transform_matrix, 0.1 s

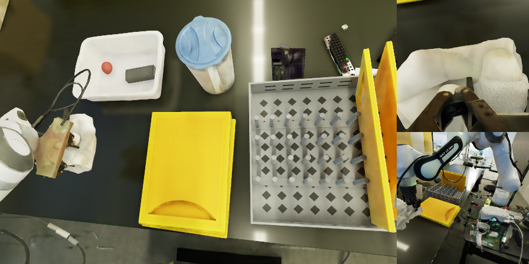R 551 351 254, 1 0 -100, -99 16 -1, 50. Camera 453 -195 906, 25 24 -94, 6 -97 -24
matrix: -0.157 -0.988 0.009 0.551 -0.988 0.157 0.005 0.351 -0.006 -0.008 -1.000 0.254; gripper: 0.050

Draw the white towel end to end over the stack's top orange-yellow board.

matrix: -0.167 -0.986 -0.001 0.612 -0.986 0.167 -0.005 0.426 0.006 0.001 -1.000 0.244; gripper: 0.014
